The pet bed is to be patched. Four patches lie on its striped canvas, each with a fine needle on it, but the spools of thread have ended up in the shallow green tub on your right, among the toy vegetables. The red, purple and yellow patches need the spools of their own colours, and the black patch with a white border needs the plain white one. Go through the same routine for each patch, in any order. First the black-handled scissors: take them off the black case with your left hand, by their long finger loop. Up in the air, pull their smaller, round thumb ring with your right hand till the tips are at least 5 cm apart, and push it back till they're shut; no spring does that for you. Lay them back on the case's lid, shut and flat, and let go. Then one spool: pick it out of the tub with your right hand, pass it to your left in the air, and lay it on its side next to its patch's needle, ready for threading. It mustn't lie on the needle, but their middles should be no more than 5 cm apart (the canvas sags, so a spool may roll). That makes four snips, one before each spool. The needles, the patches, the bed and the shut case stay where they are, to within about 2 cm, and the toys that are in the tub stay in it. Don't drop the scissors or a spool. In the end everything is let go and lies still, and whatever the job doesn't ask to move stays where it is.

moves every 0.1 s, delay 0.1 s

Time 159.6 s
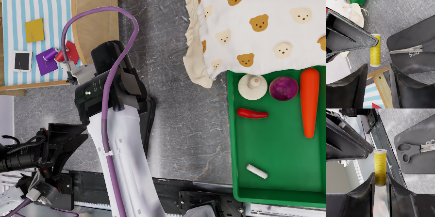C573 R429613238420552469532580551018 L422609237581558510461566435035

R500502500 L510503504
R501502500 L510505504
L510506505
L510506505
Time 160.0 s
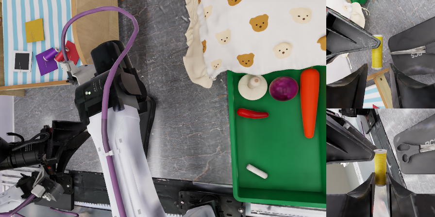C573 R429613239420552470532580551018 L424610239581557510462566435035

L508504503
L506502501
L505500500
L504499499
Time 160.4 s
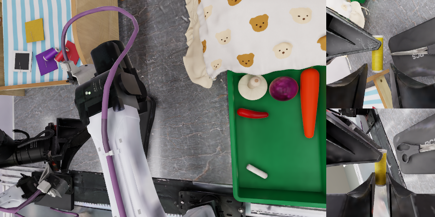C573 R429613239420552470533580551018 L425612240581557511462566435035

L504499499
L504499499
L504500499
L503500499
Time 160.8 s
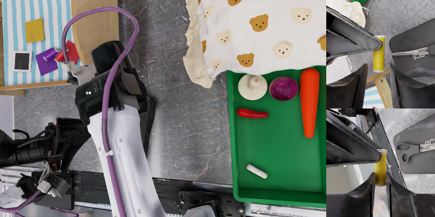C573 R429613239420552469533580551018 L425612240582557511462566436035

L502500499
hold
hold
L500499499500499500472
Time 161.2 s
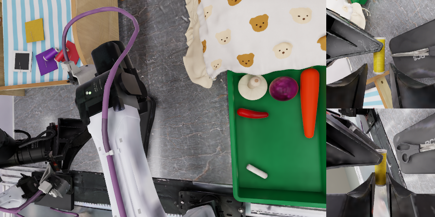C573 R429613238420552469533580551018 L426612240582557510462567436035

L500499500500499500472
L500499500500499500480
L500498501501500499490
L500498501501500499490
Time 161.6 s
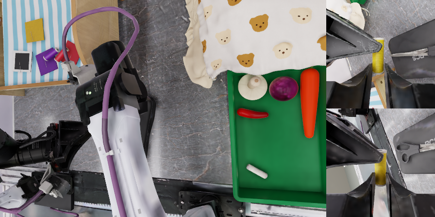C573 R429613239420552469533580551017 L426612240581557510462566435019

L500498501501500499490
L500498500
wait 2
L500498500
L500498500
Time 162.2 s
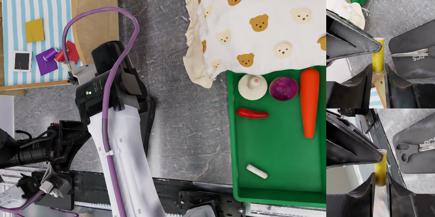C573 R429613239421553470533579551017 L426613240582557511462566435019

L500498500
L500498500
L500498500
L500498500
L500498500
L500498500
L500498500
hold
R499499500499499501514 L500498500
R499499500499499501513
R499499500500499501511
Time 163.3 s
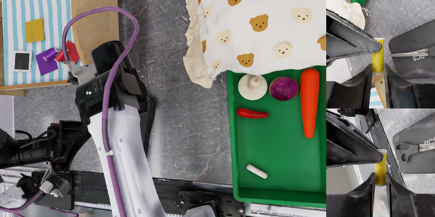C573 R429613239420552470533580551023 L426612240582556511463567436019

hold
R500501502 L500503499
R500501502 L500504499
R500501502 L499504499
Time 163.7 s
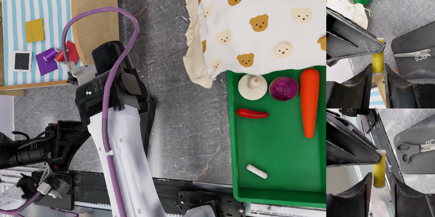C573 R429613238420552469532580551029 L426611240583555512463568437019

R499501502 L499504499
R504497503502500499500 L499504499
R509493504504499499500 L499503499
R513492500508497498500 L489501503498499501490
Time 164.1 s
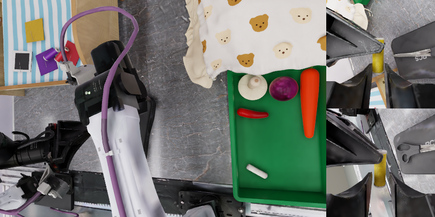C573 R429612238420552469531579552029 L426611240583555512463568437019

R516492496512495497500 L478498506498498501490
R517497488517493495500 L467496512496494500490
R516496482522492493500 L459493516496491498490
R516494476527491493500 L460494519494487496490
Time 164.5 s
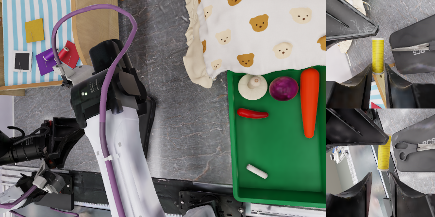C573 R431610238422555470529574561029 L420611244581557515466566433019

R515497474528490493500 L465500518492484495490
R514503476528490492500 L469505519489481495490
R513507482528491492500 L471506521488479494490
R512509485528492492500 L471502526490476493490
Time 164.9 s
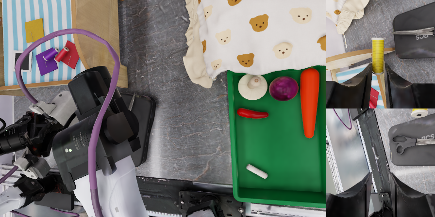C573 R435606228427564477524556579029 L409611250579556525480562424019

R512508486529492493500 L470500530491474492490
R512506487529492493500 L469499531492473492490
R512505489529492493500 L469499532492473492490
R511505491529493493500 L468499532492472493490
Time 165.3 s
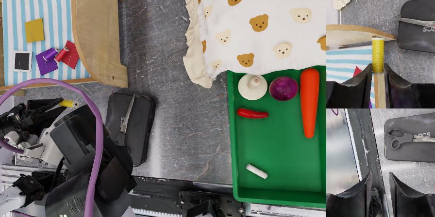C573 R437606219432572485516535592029 L400613258574556537502554416019

R511506491529493493500 L468501533492472493490
R511506492530494493500 L468503533491472494490
R510504493530494494500 L468503535491472494490
R510503495530495494500 L468501536492472493490
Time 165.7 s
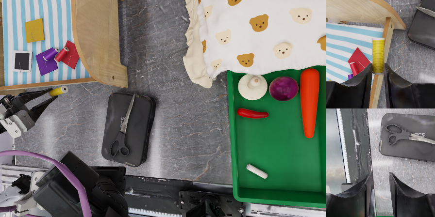C573 R440605211436577495505510599029 L391615266565557550526544414019

R509503497530496495500 L468495538493472493490
R509503498529497495500 L468490539495471493490
R508502500529498495500 L468489540496471493490
R506501503526500496500 L467492538495471493490
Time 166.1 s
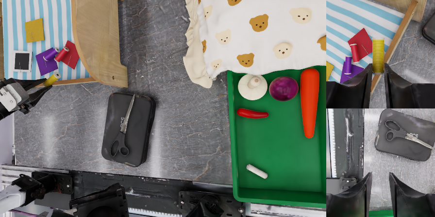C573 R442605203439579506492486599029 L382618275553561559550534420019

R504501507523502497500 L466494537494471493490
R502502513517505499500 L465493537494471494490
R500502516512508500500 L465494535493471494490
R498501517508509501500 L464496533492471494490
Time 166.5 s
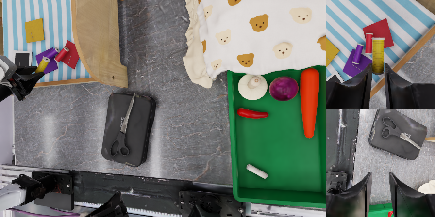C573 R444605200441580514482470594029 L374619283541563566568526432019

R497501516506508502500 L463498531492471494490
R496501514504507502500 L463500530491471494490
R496501512504507502500 L463500530491471495490
R496500510503506502500 L463500530491471495490
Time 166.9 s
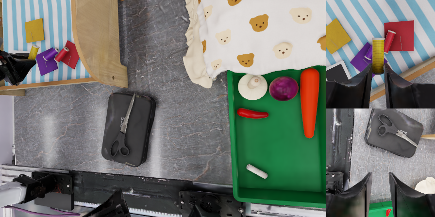C573 R445606202442579519484466593029 L364620294525568569586516453019

R497499507502504502500 L463501528491472495490
R498499505501503502500 L471501518494479497490
R499499502 L474502516495482497490
L478503514496485498490
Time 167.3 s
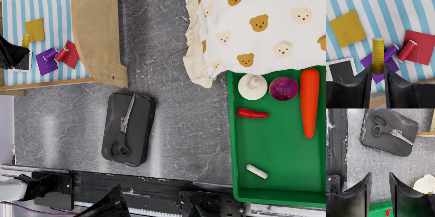C573 R444606204442578524489464593029 L356621302513573567595510471019

L479501518497487498490
L480501517498488499490
L482502514498491500490
L485500512499493500490
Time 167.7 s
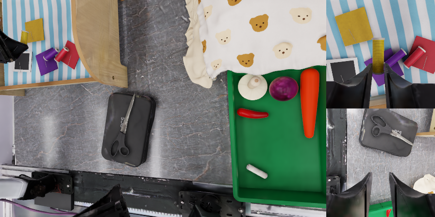C573 R443606204442578524490463592029 L352623306507576564598506482019

L487499512500495500490
L486499512501495500490
L486499512501495501490
L487499513501496501490
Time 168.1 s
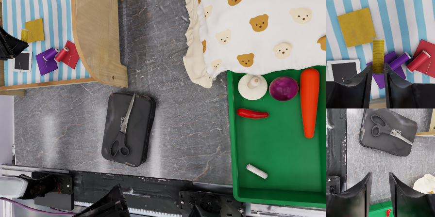C573 R444606204442577525490463592029 L350625308505577563599505485019

L488498512501496501490
L490497509501497501490
L490496507501497501490
L491494506501497501490
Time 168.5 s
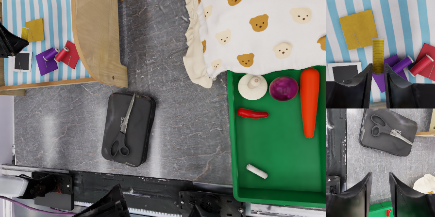C573 R444606204442577525490463592029 L349626310505578563599505486019

L491494506502497501490
L491495506502497501490
L491496505502497501490
L492496505
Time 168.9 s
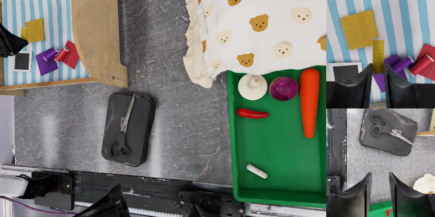C573 R444606204442578524490463593029 L348626310504578563599505487019

L495496504
L498497504
L500498502
hold
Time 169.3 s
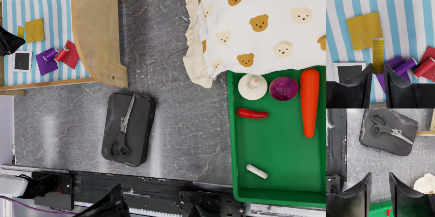C573 R444606204442578524490464593029 L346625311502577564599506489019

hold
hold
L498508504502498500490
L494515507504496499490
L492524509504494499490
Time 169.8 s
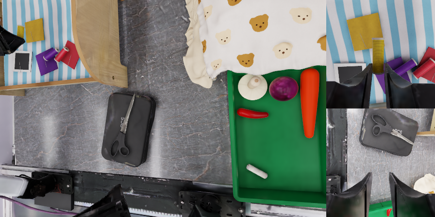C573 R444606204442578524490464593029 L346625312502576565599506490019

L490532507502493499490
L492525505502495500490
L494523505501496500490
L496522502
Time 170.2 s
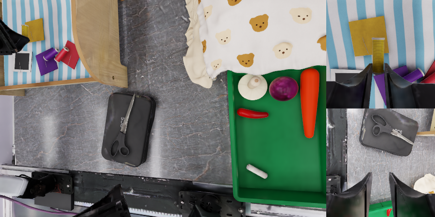C573 R444606204442578524490464593029 L344631314499574567600506495019

L496522501
L497523498497498500490
L498522497496498500490
L498521497496499500490
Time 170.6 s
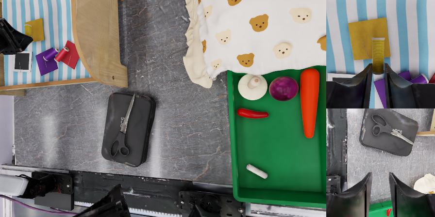C573 R444606204442578524490464593029 L344635315498574567600506497019

L499518496497499500490
L499516496497500500490
L499517496497500500490
L499518495496500500490
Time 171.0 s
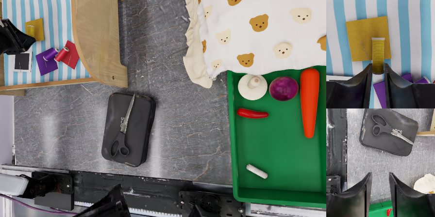C573 R444606204442578524490464593029 L343637316497575567600506498019

L499516495496500500490
L499514494497500500490
L499510494
L499509494
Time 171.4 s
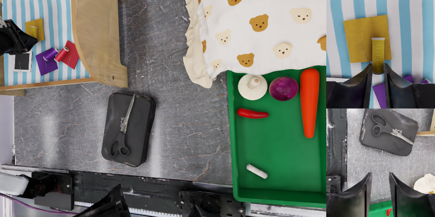C573 R444606204442578524490464593029 L343639316497575566600506497019

L499509494
L499508494
L500504496
hold
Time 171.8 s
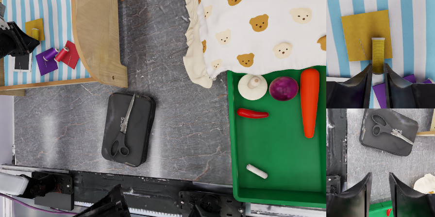C573 R444606204442578524490464593029 L343642315497577564600506498019

L501498500
hold
L500498499
hold
L500498499
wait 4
L500498499500500500516
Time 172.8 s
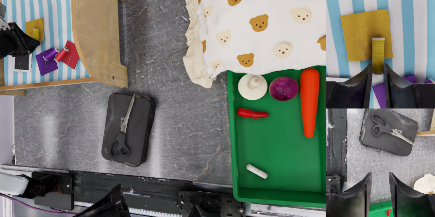C573 R444606204442578524490464593029 L343642315497577564600506498019

L500499499500500500516
L500498499500500500514
L500497500
L500497501
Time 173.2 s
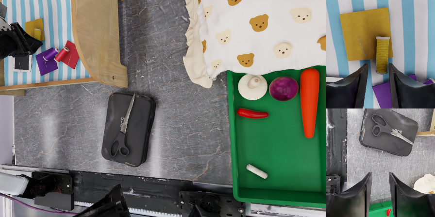C573 R444606204442578524490464593029 L343643314497577564600506498033

L500497501
L500497501
L500497501
L500497501
L500497501
L500497501
L500494501
L500490501502500500500
L500482501503500500500
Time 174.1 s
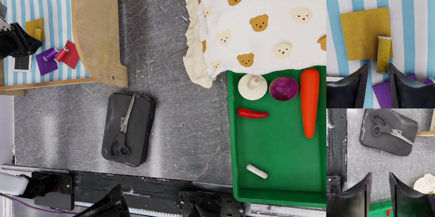C573 R444606204442578524490464593029 L343642314497577564600506498033

L500474501505500500500
L502464496504500500500
L503457492
L512456480499501500500
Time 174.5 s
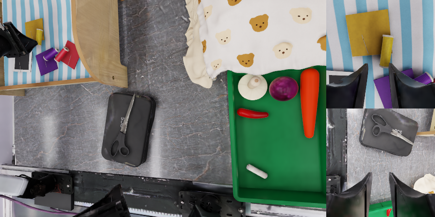C573 R444606204442578524490464593029 L343636313497575566600506498033

L520458470495502500500
L527472462492503500500
L533484458491504500500
L534495457491504501500
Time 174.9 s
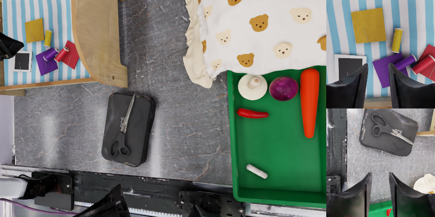C573 R444606204442578524490464593029 L345623307498575566600505497033

L524504467492502501500
L522511466492501501500
L522514466492501501500
L526514461491501501500
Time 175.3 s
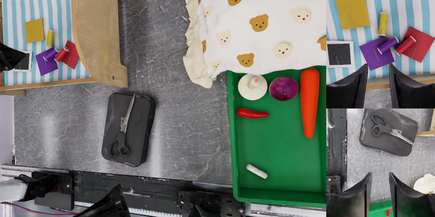C573 R444606204442578524490464593029 L355618296502578563600504491033

L524510468493502501500
L525508469494501501500
L523511467493501502500
L526515462492501502500
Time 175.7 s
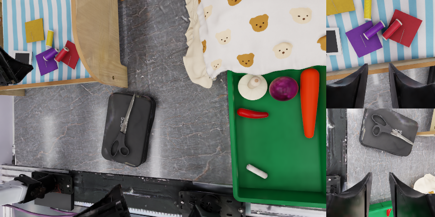C573 R444606204442578524490464593029 L362617287505579560599503488033

L523515468492501502500
L522515468493501502500
L521515468493500502500
L525518462492501503500
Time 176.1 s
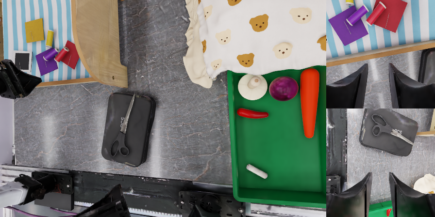C573 R444606204442578524490464593029 L370617278507582557599503484033

L521516468493501502500
L521517468494501502500
L519520468494500503500
L523522463493500503500
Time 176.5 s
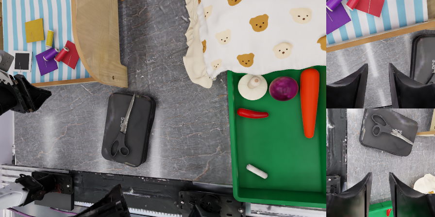C573 R444606204442578524490464593029 L378619267510584554598501480033

L520519470494500503500
L520520470494500503500
L519521469494499504500
L522524464493500504500
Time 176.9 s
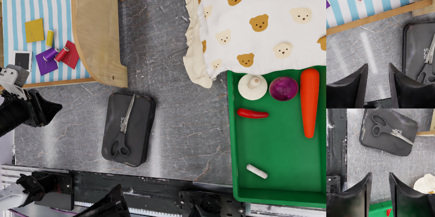C573 R444606204442578524490464593029 L386621258512585551597500477033

L518522469494500504500
L517523470494500504500
L516524470495499504500
L520526466495500504500
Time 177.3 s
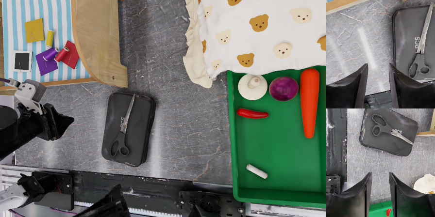C573 R444606204442578524490464593029 L393625248513587547597499474033

L517523470495500504500
L516523472496500504500
L517525473496499504500
L520530467495500505500
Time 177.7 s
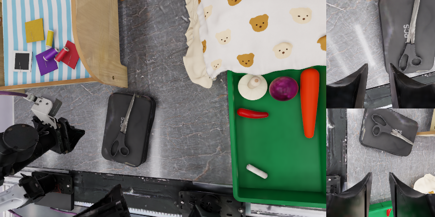C573 R444606204442578524490464593029 L400628239515589543596498471033

L517528473496500505500
L515531477497499505500
L512535481497498506500
L513536481498499506500
